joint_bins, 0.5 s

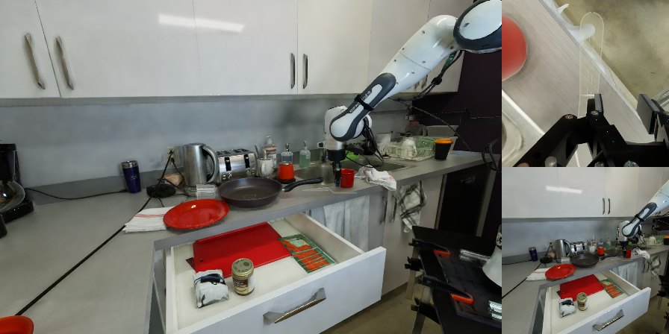R joints -8 10 -17 -127 -2 135 -36, 483 -245 62, -6 -5 -100, -22 97 -4, 40. Camera 359 716 375, 51 -83 -23, -86 -51 -6

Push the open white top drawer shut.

148 101 135 90 85 139 179 93
